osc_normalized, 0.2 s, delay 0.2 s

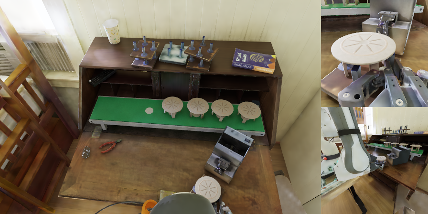R 226 -415 32, 93 -27 -24, -29 -96 -3, 14. Camera -18 -202 947, 64 -1 -77, -6 -100 -4

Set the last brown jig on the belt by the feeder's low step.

[0.000, -0.002, -0.028, 0.000, 0.000, 0.000, 0.99]
